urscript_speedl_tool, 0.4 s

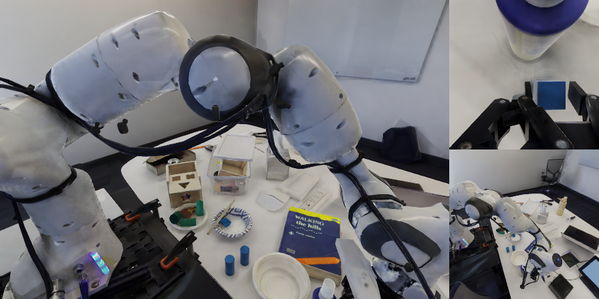R 276 597 290, -35 94 5, 15 0 99, 47. Camera 647, -1 45 89, 100 2 0

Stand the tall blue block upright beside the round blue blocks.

speedl(in_tool([0.001, 0.001, 0.003, 0.00, 0.00, 0.00]), a=5)
rq_move(235)
